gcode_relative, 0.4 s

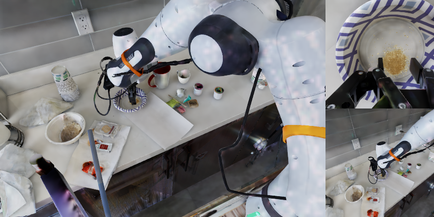R 628 247 23, 0 1 -100, 95 -31 0, 46. Camera -22 374 747, 58 -25 -78, -39 -92 0

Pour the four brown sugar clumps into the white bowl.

G91 G1 X0.3 Y0.0 Z-4.4 A0.0 B0.0 C0.0 S46.1
